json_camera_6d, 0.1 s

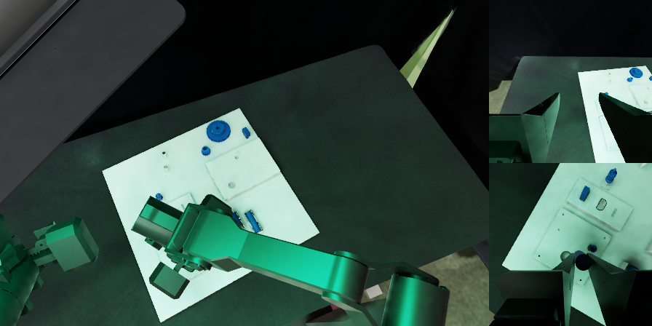R -111 166 678, -27 25 93, 52 -77 36, 12. L -303 105 485, -25 -35 90, 93 -34 13, 50. Camera 757, -2 -43 -90
{"right": {"position": [-0.111, 0.166, 0.678], "rotation": [-0.811, -0.580, -0.078, 0.520, -0.775, 0.360], "gripper": 0.012}, "left": {"position": [-0.303, 0.105, 0.485], "rotation": [-0.263, -0.874, -0.410, 0.931, -0.341, 0.131], "gripper": 0.050}}

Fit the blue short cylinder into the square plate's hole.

{"right": {"position": [-0.118, 0.187, 0.668], "rotation": [-0.831, -0.549, -0.092, 0.483, -0.793, 0.371], "gripper": 0.000}, "left": {"position": [-0.303, 0.105, 0.485], "rotation": [-0.263, -0.874, -0.409, 0.931, -0.341, 0.131], "gripper": 0.050}}
